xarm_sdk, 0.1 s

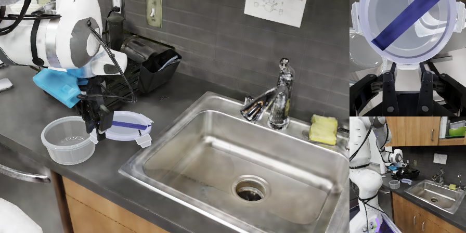R 414 208 250, -2 -1 -100, -18 -98 1, 41. Camera -92 -394 818, 67 48 -56, 59 -81 0
arm.set_servo_cartesian([414.1, 207.8, 250.3, 179.3, 0.8, -10.1])
arm.set_gripper_position(391)

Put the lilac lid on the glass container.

arm.set_servo_cartesian([380.1, 231.7, 258.1, 180.1, 0.3, -14.3])
arm.set_gripper_position(15)
